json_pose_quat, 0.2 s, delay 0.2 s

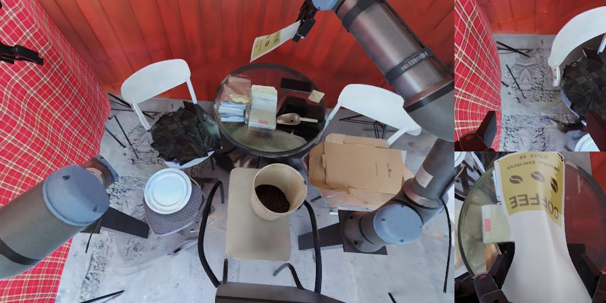R 612 -227 409, 3 26 -97, 99 -12 0, 72. L 379 633 429, 49 1 -87, 2 -100 0, 87. Camera -141 -25 946, 44 2 -90, 7 -100 1
{"right": {"position": [0.612, -0.227, 0.409], "rotation": [0.085, -0.741, -0.659, -0.097], "gripper": 0.072}, "left": {"position": [0.379, 0.633, 0.429], "rotation": [0.002, -0.967, -0.009, -0.253], "gripper": 0.087}}

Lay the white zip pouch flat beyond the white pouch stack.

{"right": {"position": [0.650, -0.207, 0.363], "rotation": [0.115, -0.750, -0.642, -0.112], "gripper": 0.032}}
